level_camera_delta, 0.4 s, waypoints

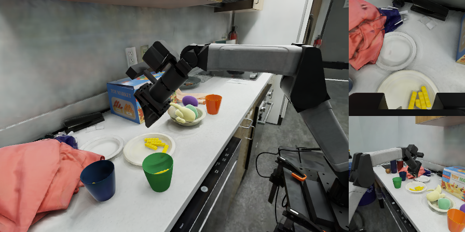R -90 265 479, -68 71 20, 29 2 96, 21. Camera 374, -2 45 89, 100 5 0

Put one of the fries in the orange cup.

R542546518495506483501
